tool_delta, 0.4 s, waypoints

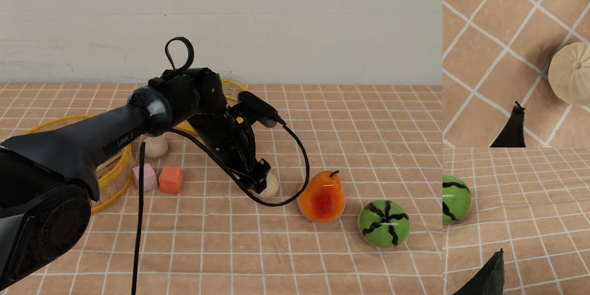R 374 397 155, 20 40 90, 98 -6 -19, 100. L 48 467 452, 37 90 21, 56 -4 -83, 72. Camera 525, 1 67 74, 100 -1 0

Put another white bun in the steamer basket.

R500500500500500500500 L511512547502503501501
